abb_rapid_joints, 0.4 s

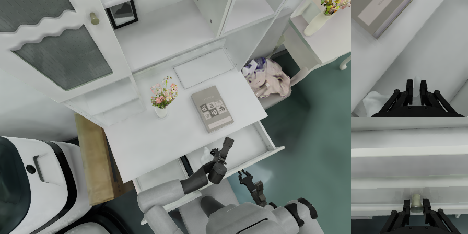R joints -66 12 -4 -103 6 -35 -7, 162 -247 -94, 94 0 -34, 0 -100 0, 19. L joints -80 16 92 -109 -124 38 57, 346 -130 94, 33 -42 -84, -79 -61 0, 11. Camera 354 155 1200, 24 -12 -96, -42 -91 1
T_ROB_R: MoveAbsJ [-66.0,12.1,-4.0,-102.5,6.2,-34.9,-7.4], vmax, fine, tool0;
T_ROB_R: g_MoveTo 19.3;
T_ROB_L: MoveAbsJ [-79.9,15.9,92.1,-109.3,-124.2,37.6,56.9], vmax, fine, tool0;
T_ROB_L: g_MoveTo 10.6;

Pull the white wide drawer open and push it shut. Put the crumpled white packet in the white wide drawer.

T_ROB_R: g_MoveTo 0.0;
T_ROB_L: MoveAbsJ [-73.4,10.4,97.5,-107.1,-118.5,30.1,59.8], vmax, fine, tool0;
T_ROB_L: g_MoveTo 0.0;
